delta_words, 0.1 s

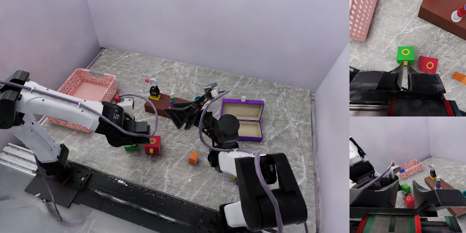R -9 558 483, -75 -23 62, 53 33 78, 43. L -172 709 474, -3 71 71, 100 -1 5, 12. Camera 799, 0 78 62, 100 1 0

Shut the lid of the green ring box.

R right 0 open 1 L right 1 down 27 near 12 tipaway 2 ccw 2 tipright 1 close 5
